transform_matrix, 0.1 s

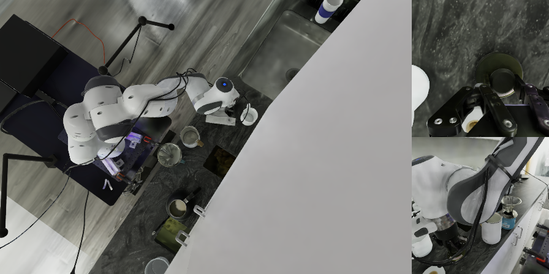R 408 436 36, 4 -12 -99, -90 -43 1, 41. Camera 539 140 1327, -10 13 -99, 83 55 -1
matrix: 0.428 -0.903 0.043 0.408 -0.895 -0.430 -0.119 0.436 0.126 0.012 -0.992 0.036; gripper: 0.041

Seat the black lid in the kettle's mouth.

matrix: 0.430 -0.901 0.050 0.408 -0.894 -0.433 -0.116 0.434 0.126 0.005 -0.992 0.037; gripper: 0.000
